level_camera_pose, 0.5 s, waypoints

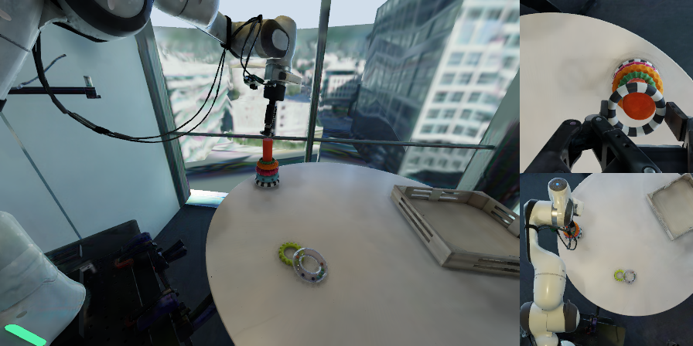R 28 200 702, -17 98 -14, 12 16 98, 60. Camera 424, 0 47 88, 100 1 0
R507550425483598486512516598060

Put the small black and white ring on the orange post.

R508552427486598485515517597021
